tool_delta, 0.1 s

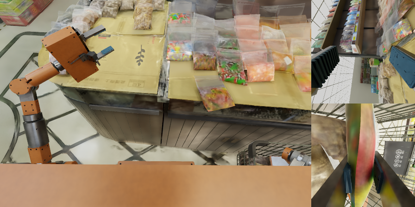R 681 765 106, 69 71 -9, 69 -70 -19, 20. L -172 312 450, 78 -10 61, 8 99 7, 73. Base. Camera 575, 0 85 53, 100 0 0

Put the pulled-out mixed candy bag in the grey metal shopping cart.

R500497503500500500480 L500500500500500500499 B500500500
